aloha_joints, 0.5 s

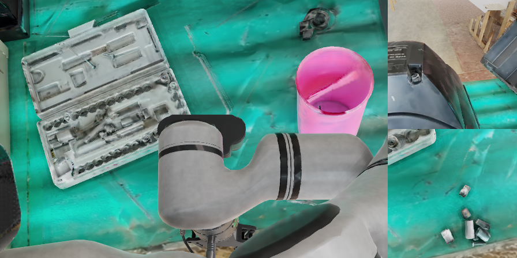R joints 29 99 -145 -125 -140 -100 275, 142 -156 51, 0 -1 -100, -18 -98 1, 27. L joints -52 -110 54 111 163 105 -179, 524 219 368, 81 -13 -57, -16 -99 0, 62. Camera -31 -198 850, 40 8 -91, -11 -99 -13
[-0.913, -1.921, 0.950, 1.941, 2.838, 1.838, -3.117, 1.00, 0.504, 1.727, -2.532, -2.183, -2.448, -1.738, 4.794, 0.44]

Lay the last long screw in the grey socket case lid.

[-0.913, -1.921, 0.950, 1.941, 2.838, 1.838, -3.117, 1.00, 0.484, 1.744, -2.527, -2.165, -2.465, -1.738, 4.775, 0.46]
